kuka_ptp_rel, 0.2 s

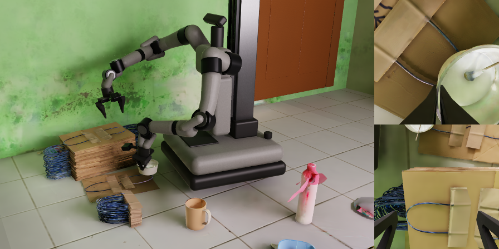R joints -53 55 -54 -101 -6 18 -83, 490 -196 297, -17 14 -97, 96 23 -14, 89. L joints -16 20 -48 -94 35 70 2, 403 0 74, 3 -27 -96, -70 -69 17, 4. Torso joints 11. Base. Camera 795 1684 921, -32 -88 -34, -94 34 0

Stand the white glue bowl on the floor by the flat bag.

R: GRIP(90.0)
L: GRIP(0.0)
SET_base({forward -10.3, left -0.2, turn_left 0.00})
